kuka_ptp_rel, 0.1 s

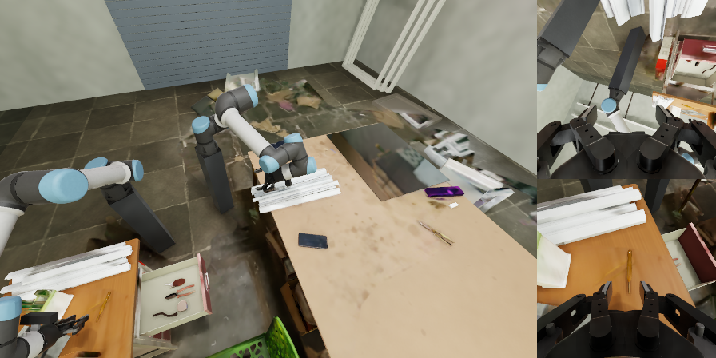R joints -215 -40 55 -75 -88 183, 630 -562 399, -39 31 -87, 61 79 0, 41. L joints -178 -44 53 -45 -128 -45, 593 303 527, -61 -64 -46, 79 -53 -32, 85. Camera 1158 -75 1336, -50 41 -76, 63 78 0

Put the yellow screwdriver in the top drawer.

R: PTP_REL {A1 0.04, A2 -0.69, A3 1.90, A4 -1.18, A5 0.23, A6 0.40}
R: GRIP(41.1)
L: GRIP(85.0)
